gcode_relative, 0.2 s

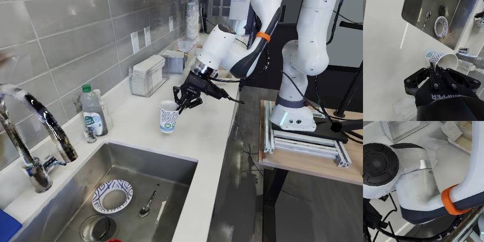R 452 363 301, 42 19 -89, 81 35 46, 9. Camera 214 1039 742, 26 -78 -57, -95 -32 0

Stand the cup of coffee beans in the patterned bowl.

G91 G1 X0.1 Y0.1 Z-0.6 A0.0 B0.0 C0.0 S9.0
